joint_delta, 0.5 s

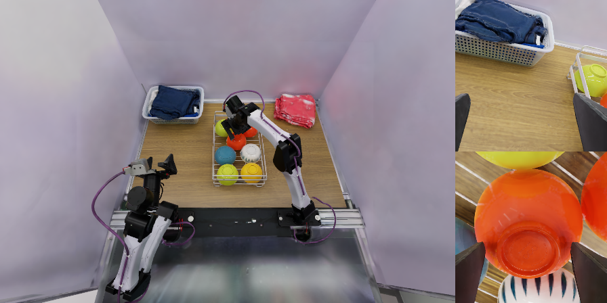R joints 35 132 127 -61 1 0, 419 -11 112, 32 21 -92, 57 -82 1, 72. L joints -18 0 32 -24 -21 -12, 182 305 297, 99 6 12, 3 -97 25, 85. Camera -165 49 952, 49 -1 -87, -1 -100 1

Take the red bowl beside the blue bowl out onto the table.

R501489484513502500458 L500500500500500500471
